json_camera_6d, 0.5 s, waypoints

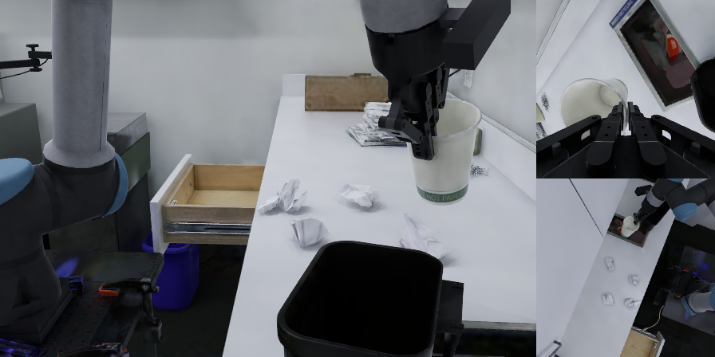R 171 -41 587, 30 71 64, -55 67 -50, 7. Camera 409, 0 -95 -31
{"arm": {"position": [0.171, -0.041, 0.587], "rotation": [0.780, 0.203, -0.592, -0.550, 0.672, -0.496], "gripper": 0.007}}

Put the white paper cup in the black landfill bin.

{"arm": {"position": [0.076, 0.001, 0.413], "rotation": [0.935, 0.114, -0.337, -0.330, 0.626, -0.706], "gripper": 0.007}}
